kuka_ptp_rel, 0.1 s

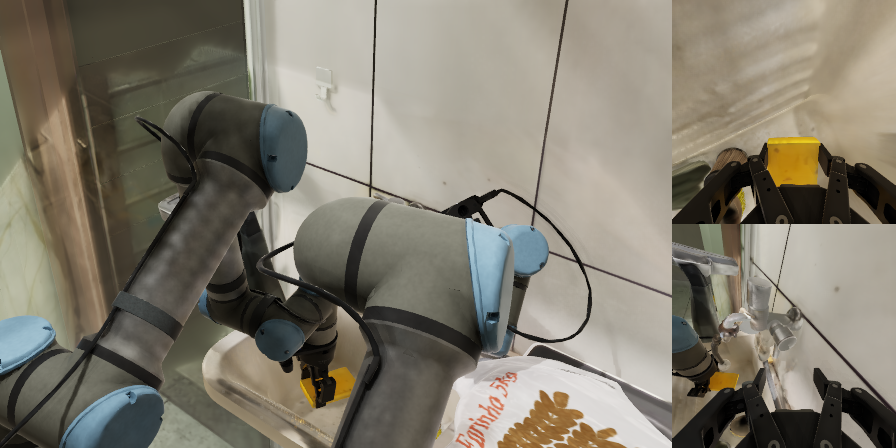R joints -59 -144 -77 -1 123 -45, 744 235 435, 26 81 -53, 95 -14 27, 72. L joints -63 -149 -111 -6 96 -146, 539 375 91, 0 13 -99, 13 98 13, 69. Camera -40 -605 1163, 47 72 -51, 84 -54 0

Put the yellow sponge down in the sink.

R: GRIP(72.6)
L: PTP_REL {A1 -0.03, A2 -2.45, A3 1.49, A4 1.19, A5 -0.09, A6 -2.11}
L: GRIP(54.7)
